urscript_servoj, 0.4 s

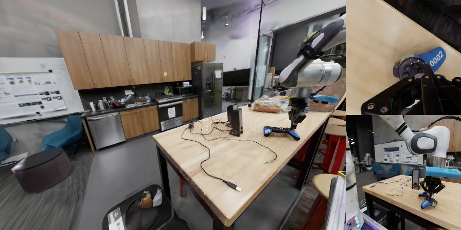R joints -24 -5 -31 -142 -1 132 -83, 256 -357 63, -4 9 -99, -48 87 10, 0. Camera 149 497 364, 81 -51 -30, -55 -83 -9
servoj([-0.4104, -0.0874, -0.5487, -2.4760, -0.0112, 2.3080, -1.4460])
rq_move(255)

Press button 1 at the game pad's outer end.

servoj([-0.4084, -0.0361, -0.5551, -2.4830, 0.0148, 2.3706, -1.4865])
rq_move(254)
